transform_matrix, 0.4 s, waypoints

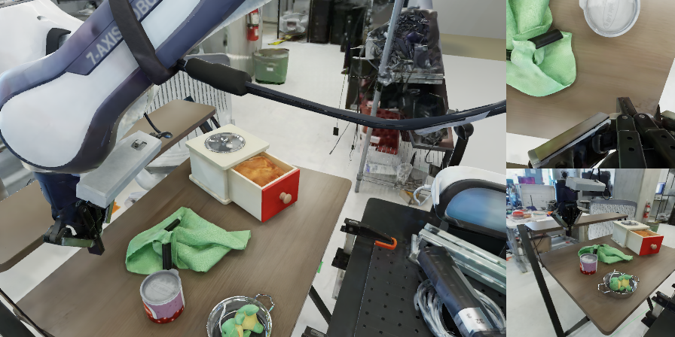R 681 215 127, 0 0 -100, -24 97 0, 0. Camera 290 433 528, 39 -73 -56, -88 -47 0
matrix: -0.971 -0.241 0.000 0.681 -0.241 0.971 -0.002 0.215 0.000 -0.002 -1.000 0.127; gripper: 0.000

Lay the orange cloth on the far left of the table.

matrix: -0.987 -0.161 -0.001 0.670 -0.161 0.987 0.002 0.174 0.001 0.002 -1.000 0.127; gripper: 0.053
